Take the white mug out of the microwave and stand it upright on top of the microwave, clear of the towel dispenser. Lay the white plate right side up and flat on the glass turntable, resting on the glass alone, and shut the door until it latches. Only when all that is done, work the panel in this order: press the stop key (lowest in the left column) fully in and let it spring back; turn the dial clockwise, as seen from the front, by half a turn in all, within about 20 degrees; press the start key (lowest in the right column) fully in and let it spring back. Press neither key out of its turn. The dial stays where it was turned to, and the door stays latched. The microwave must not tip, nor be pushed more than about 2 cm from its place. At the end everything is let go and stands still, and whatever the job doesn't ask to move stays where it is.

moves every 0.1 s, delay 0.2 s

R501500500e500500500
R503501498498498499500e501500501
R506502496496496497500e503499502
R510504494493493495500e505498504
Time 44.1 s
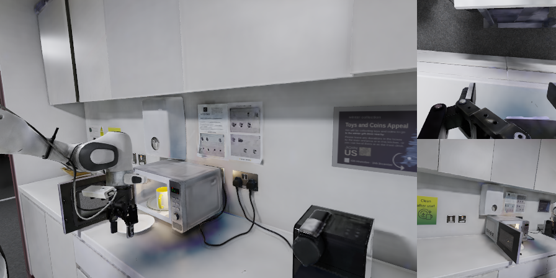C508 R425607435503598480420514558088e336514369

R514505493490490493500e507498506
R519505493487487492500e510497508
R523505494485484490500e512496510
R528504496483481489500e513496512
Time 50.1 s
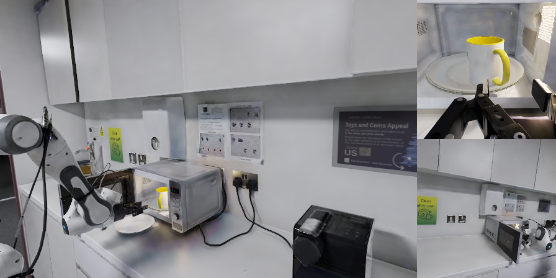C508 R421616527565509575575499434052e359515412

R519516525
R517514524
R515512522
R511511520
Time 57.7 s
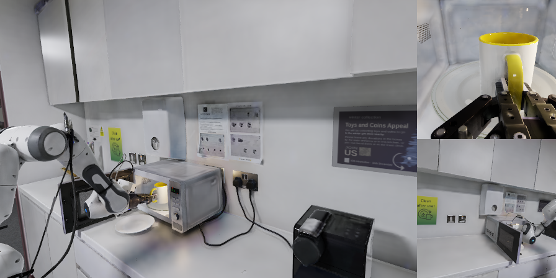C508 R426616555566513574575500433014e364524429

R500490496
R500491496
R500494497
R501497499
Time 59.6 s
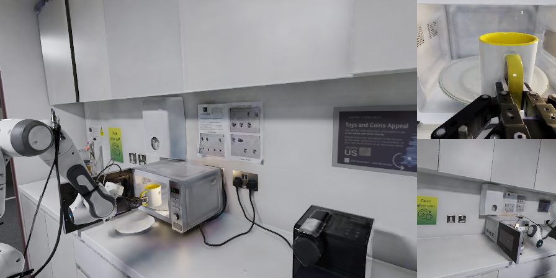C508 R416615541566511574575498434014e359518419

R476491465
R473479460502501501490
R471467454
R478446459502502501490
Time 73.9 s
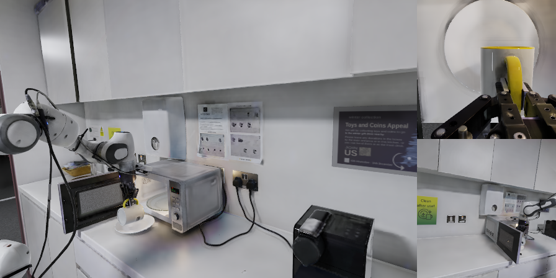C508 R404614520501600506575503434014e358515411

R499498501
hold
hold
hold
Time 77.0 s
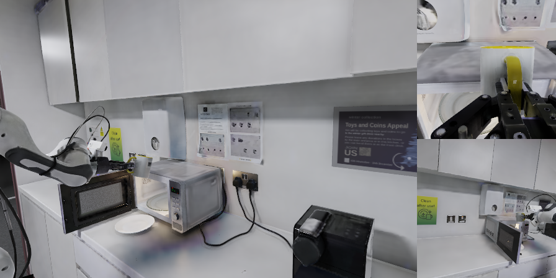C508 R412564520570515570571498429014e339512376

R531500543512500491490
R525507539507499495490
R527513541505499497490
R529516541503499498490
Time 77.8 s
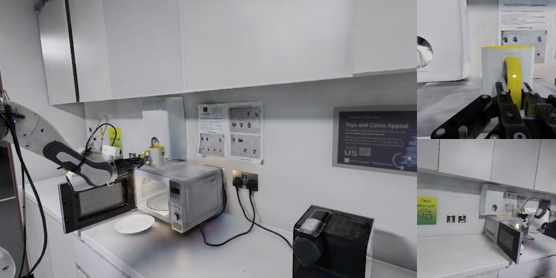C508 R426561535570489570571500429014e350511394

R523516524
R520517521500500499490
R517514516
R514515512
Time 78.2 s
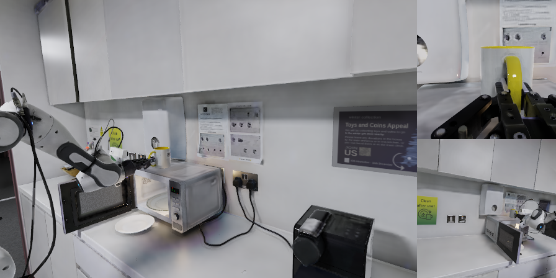C508 R432563541570487570570501429014e354512401

R511516509
R509514507
R508514505
R507514505
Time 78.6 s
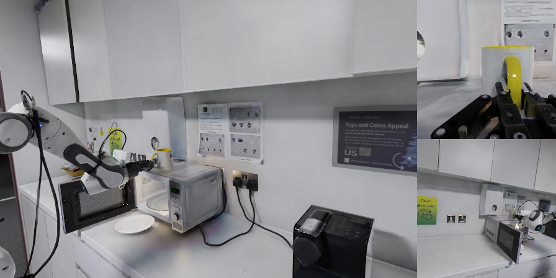C508 R434566544570487570571500429014e357513405

R506513504
R506514504
R505515504
R505513503
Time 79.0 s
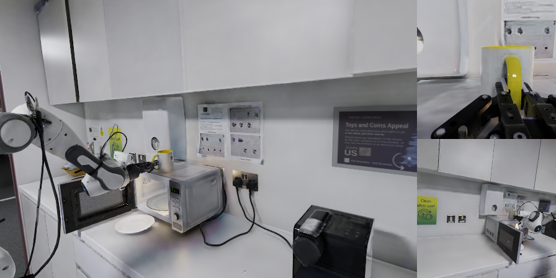C508 R434568544570487570571500429014e358514406

R504511503
R504508503
R503508502
R503508502
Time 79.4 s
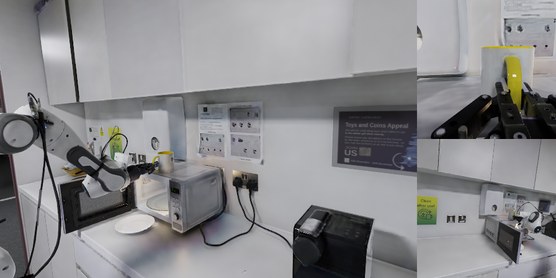C508 R435570544570487570571500429014e358514407

R503508502
R503508502
R503507502
R502507502
R502507501
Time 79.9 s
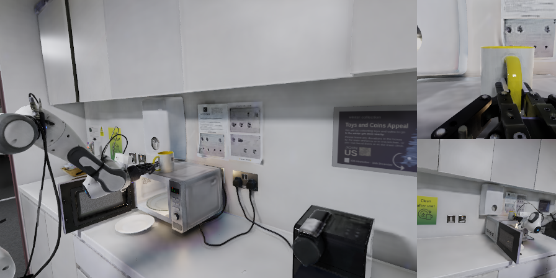C508 R435570545570486570571500429014e359514408

R501507501
R501507500
R500507500
R500507500
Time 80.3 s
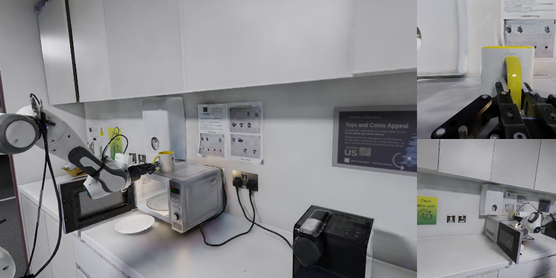C508 R435570545570485570570500429014e359514408

R500507500
R500507500499500502521
R500507500499500502521
R500507500499500502521
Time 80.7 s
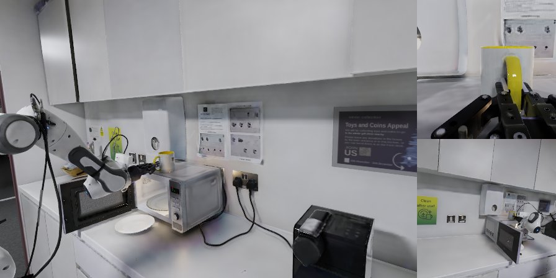C508 R435570545570485570570500429014e359514409

R500502500500501500513
R499495499
R498490499
R499490498
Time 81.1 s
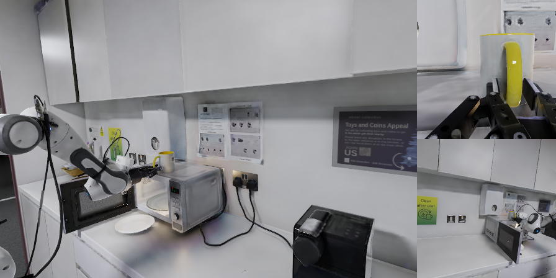C508 R436574545570488570571500429035e360515410

R499492497
R499494496
R499496496
R499498496
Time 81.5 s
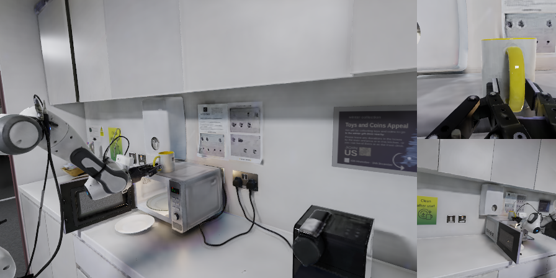C508 R436573546570487570571501429035e360515410

R499499497
R489500487
R479501477
R469500468499500500500
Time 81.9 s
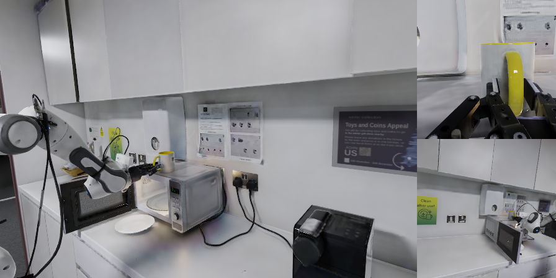C508 R436571546571486569570501429035e359514409

R463499462500500501500
R462497459
R462505459503501507495
R463513461506503512495
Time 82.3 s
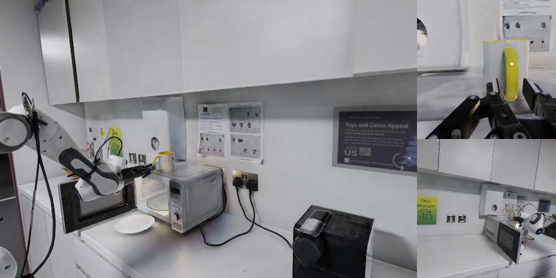C508 R428572539571487569570502428035e355513403

R473512472505502511500
R477516479507502514500
R482520484509503518500
R482525486511504522500
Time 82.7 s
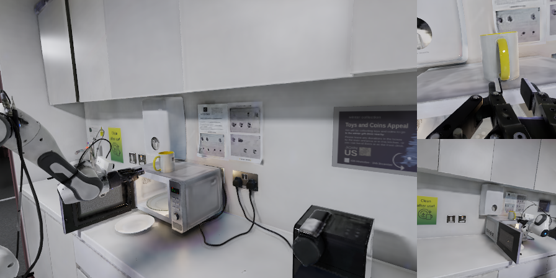C508 R418575530574492567567510427030e349511394

R479528488511504524500
R478529489511504524500
R477529490511503525500
R477529490512503525500
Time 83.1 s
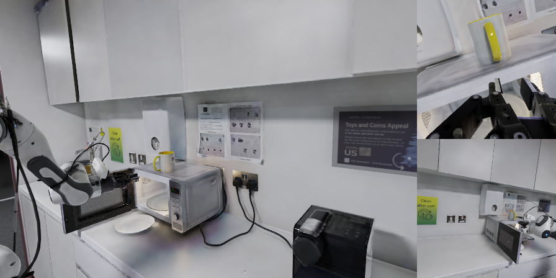C508 R413582525578501562559529425030e348511392

R478529489512503526500
R478528489512504526500
R477528489512504526500
R477527489512504525500
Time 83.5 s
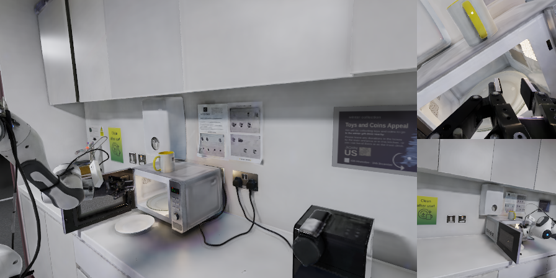C508 R407591522580514559546550426030e347511391

R476528489512504525500
R477528489512504525500
R477528489512504526500
R478528489512504526500
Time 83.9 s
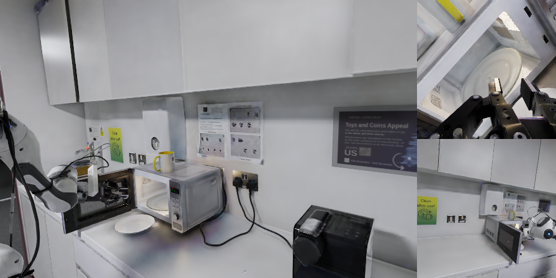C508 R401600519578526556528567431030e346511390

R478527489511504526500
R478527489511505526500
R478527489511505526500
R478527489512505525500
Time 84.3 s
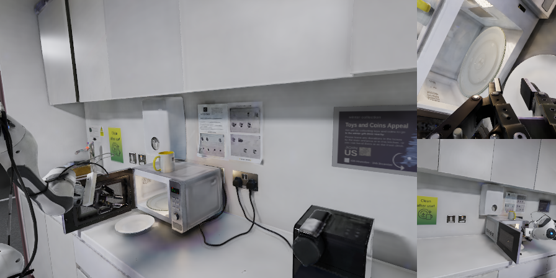C508 R395608515573539556507578438030e346511389

R478528489511505525500
R482530491510504523500
R486532494509504520500
R491524497507502514500
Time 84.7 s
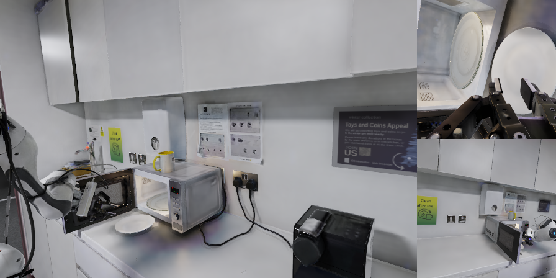C508 R389617512566550557484583446030e347511388

R494525501505501511500
R495526504504500510500
R496524505503499509500
R497524505503499508500
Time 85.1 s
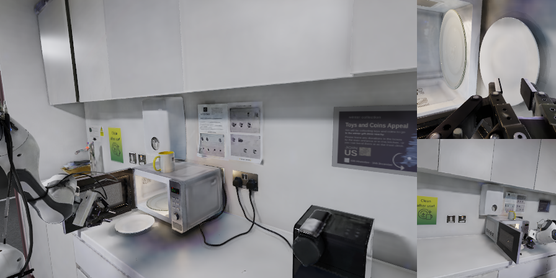C508 R386623510561554558471583453030e347511389

R497521506502499507500
R497519507502499506500
R496517508502499506500
R496516509502498506500
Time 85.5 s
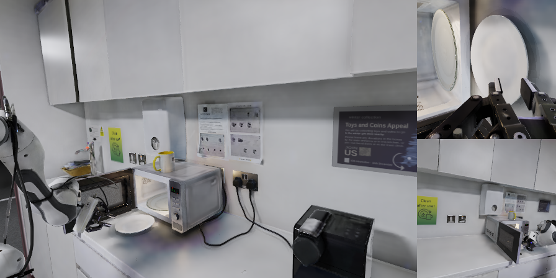C508 R386629509559556558465583456030e349511393

R497514509502498505500
R498513509501498505500
R498512510501498505500
R497510510501498504500
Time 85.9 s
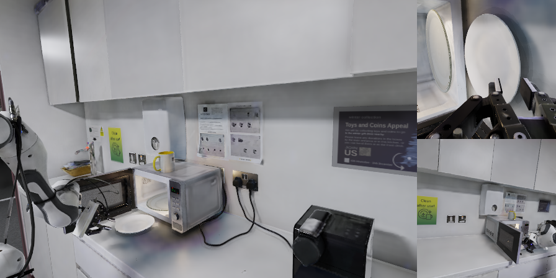C508 R386632509558557559463582457030e350511395

R497508510501498504500
R497506510500498503500
R497505509500498503500
R498505509500498503500
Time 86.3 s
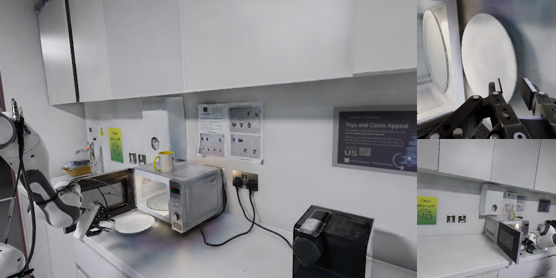C508 R386633509557557559461582458030e350511396

R498505509500498503500
R499505508
R499504506
R499503503
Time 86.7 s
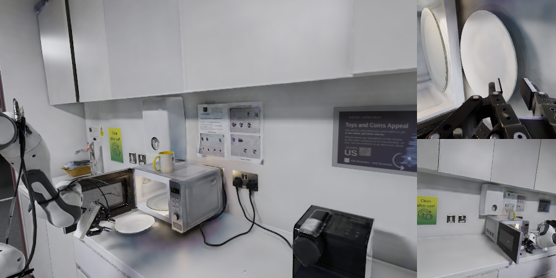C508 R385634510556558560460582458030e351512397

hold
hold
R500498499
R500498499
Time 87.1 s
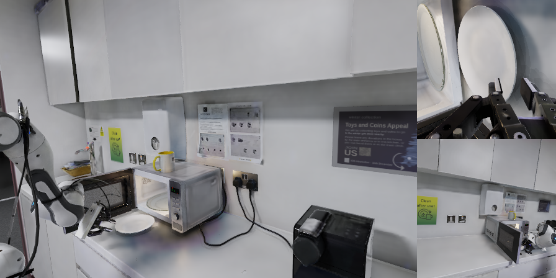C508 R385635511554559560459581457030e351512400

R500498499
R500498499
R500498499
R500498499
R500498499
R500498499
R500498499
R500498499
R500498499
R500498498
R500499498
R500500498
R500501498
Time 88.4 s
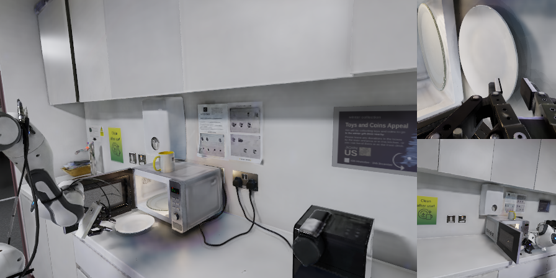C508 R385635512554559560460581458030e351512399

R500501498
R500501498
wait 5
R502503500
R503505500
R504507501
R505509501
R507511502
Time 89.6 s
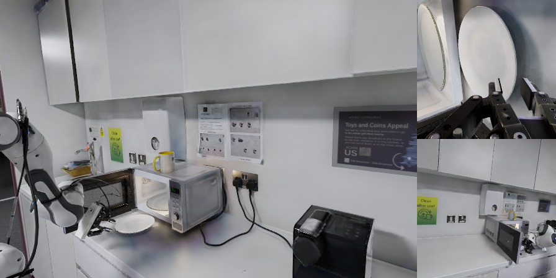C508 R385635511554559560460581457030e351512399

R507512502
R508514503
R509515504
R509514505
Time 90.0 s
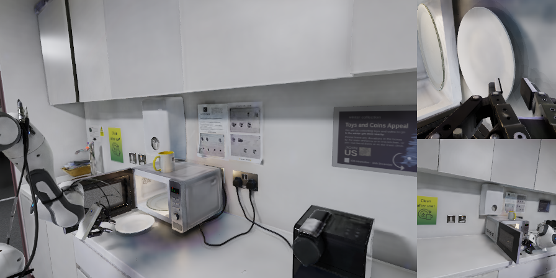C508 R386636510554559561460581457030e351512399

R509513506
R509512507
R508511508
R507511508
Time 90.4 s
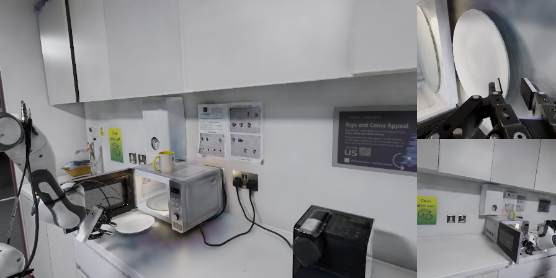C508 R386638510554559560460581457030e352512401

R507511509
R506510509
R506510509
R506510509
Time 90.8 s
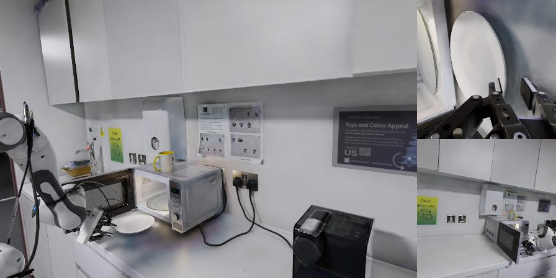C508 R387640509554559560460580457030e352512402

R505510510
R505510510
R505510510
R504510510
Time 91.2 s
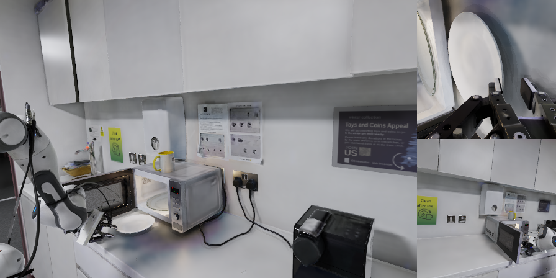C508 R387641509554559560459580457030e353513403

R500500500500500500500
hold
hold
hold
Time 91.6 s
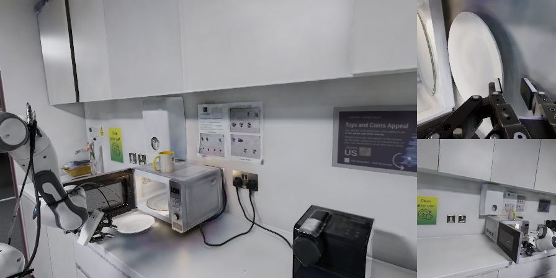C508 R387641509554559560460581457030e353513404

R504500505
R508500509500501499500
R511500513
R513500515
R513501516500501498500
R511504514
R511506514
R512507514
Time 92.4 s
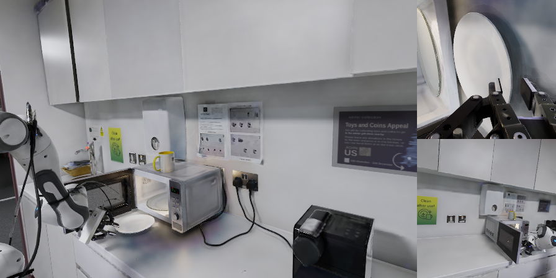C508 R389639511555558560459581458030e353513404

R513507515
R513507516499500498500
R511507514
R509507512
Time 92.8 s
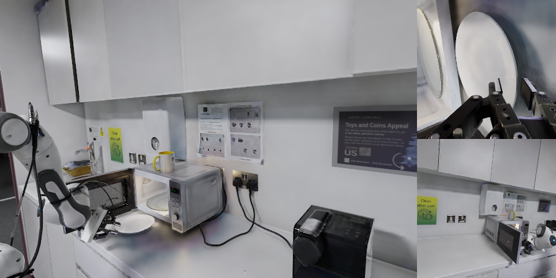C508 R390639513555558560459582459030e354513405

R508507510
R507506509
R506506507
R505504506
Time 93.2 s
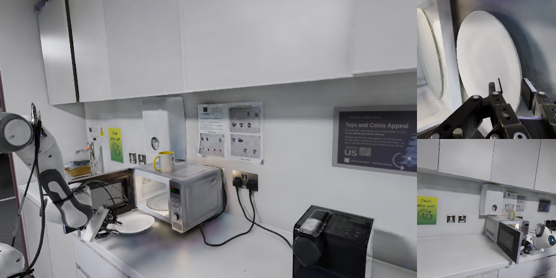C508 R391640514555558560460582459030e354513407

R503502504
R501500501
hold
R499499498
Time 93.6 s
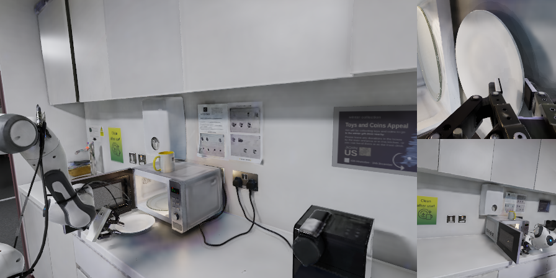C508 R393641516556558560461582458030e355514410

R499499498
R499499498
R499499498
R499499498
R499499498
R499499498
R499499498
R499499498
R499499498
R499499498
R499499498
R499499498
R499499498
R499499498
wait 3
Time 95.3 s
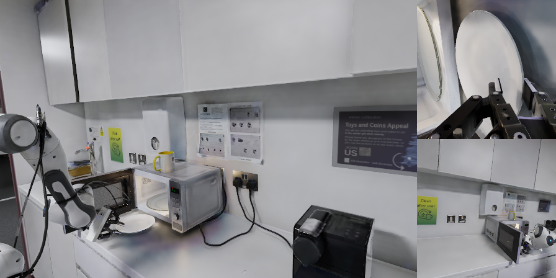C508 R393641516556558560461582458030e355514410

hold
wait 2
R500499502500500500492
R500499501500500500492
R500500501500500500493
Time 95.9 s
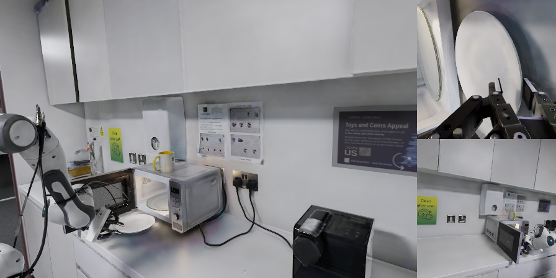C508 R393641516556558560461582458030e355514409

hold
hold
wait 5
R500500501500500500478
R500500501500500500478
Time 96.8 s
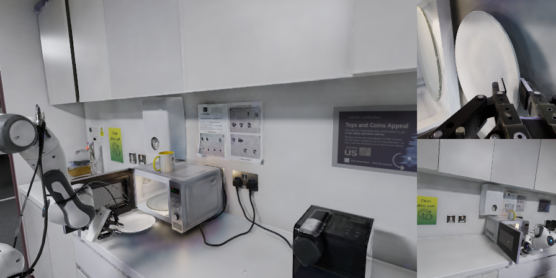C508 R393641516556558560461582458022e355514409

R500500501500500500481
R500500501500500500490
R500500501500500500491
R500500501500500500491
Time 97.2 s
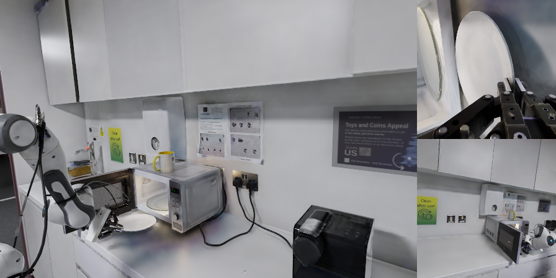C508 R393641516556557560461582458009e355514409

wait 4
R497490497
R494478494501500499491
R494462493505501495491
R493450491509501491492
R494450488510501490493
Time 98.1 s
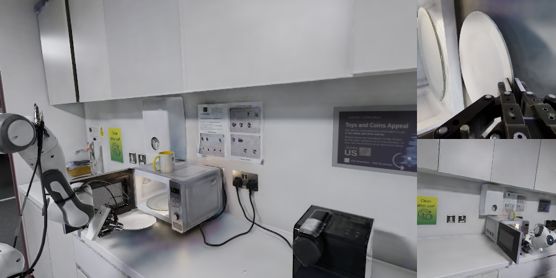C508 R393638517557556560461583459008e354514407

R495453486510501489494
R499464488508501492494
R502475490506501494494
R503484492504501497494
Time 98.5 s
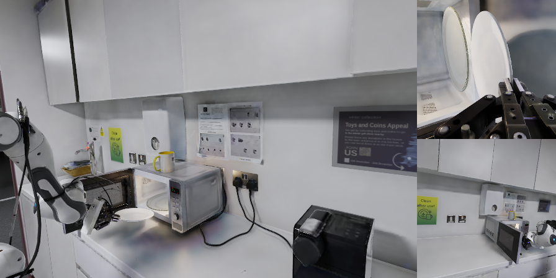C508 R390627516561547564468588466006e351512399

R503490494502501498494
R502491496
R502492497
R502492497
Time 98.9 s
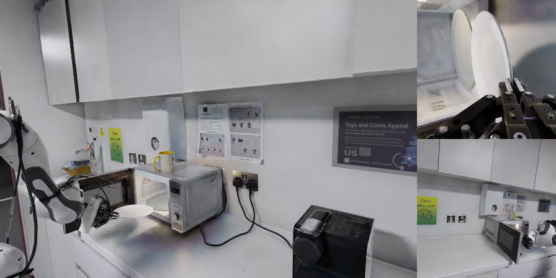C508 R390624515562544565469590468006e350511395

R501494497
R500496498
R500498499
hold
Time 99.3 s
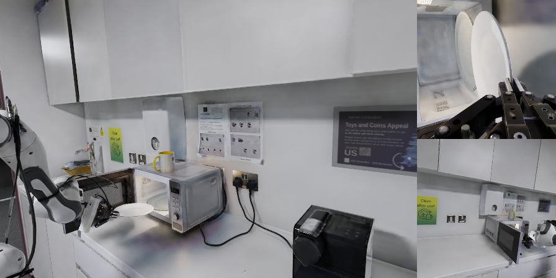C508 R391622514563543565470590469006e349511394

hold
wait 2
R508501512500500499494
R516501524501501499494
R524501536
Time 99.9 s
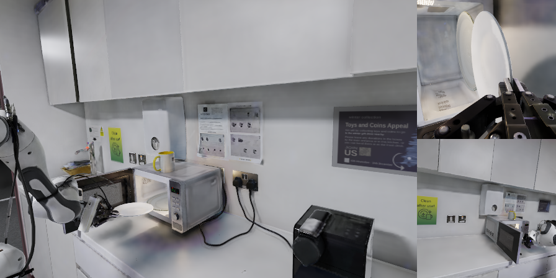C508 R391621513563542565471591470006e349511393

R530503546
R533506550499501500494
R535510552
R534512552
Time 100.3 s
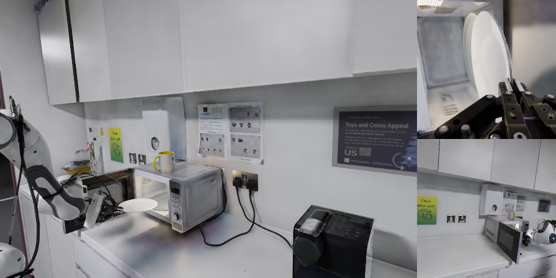C508 R396619520565540564471592472006e351512397

R532513550
R533513550498498501494
R533513550498497502494
R532513548498497502494
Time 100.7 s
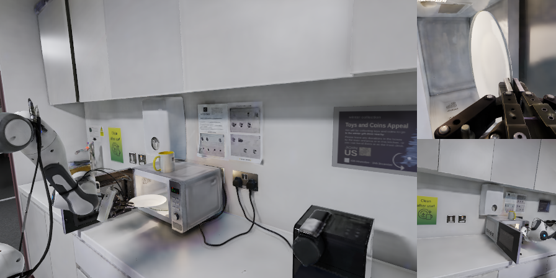C508 R404618530567539563472592473006e354513407

R533513549498497502494
R534513550497497502494
R528513544497497502494
R526515540497497503494
